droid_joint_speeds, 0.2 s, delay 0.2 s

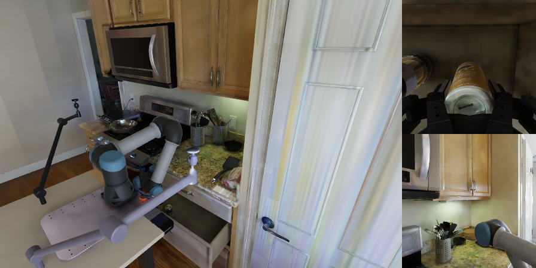R joints -186 -10 133 -213 -90 174, 319 101 -278, 0 0 -100, 0 100 0, 44. Camera -402 -888 790, 71 57 -40, 63 -78 0

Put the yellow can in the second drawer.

[0.01, 0.14, -0.13, -0.01, 0.00, 0.01, 0.95]
